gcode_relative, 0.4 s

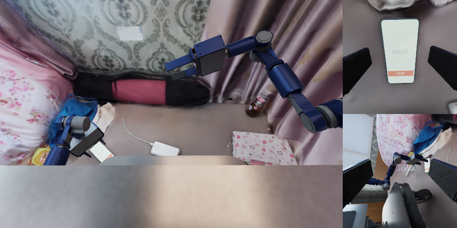R 530 -3 484, -17 94 -30, 36 -22 -91, 85. L 396 405 61, 0 1 -100, 76 -65 -1, 86. Base. Camera 118 0 901, 50 1 -86, 0 -100 -1

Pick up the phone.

T1 G91 G1 X0.0 Y0.0 Z0.0 A0.0 B0.0 C0.0 S86.0
T2 G91 G1 X-2.9 Y-4.0 Z-36.0 A0.0 B0.3 C0.1 S86.0
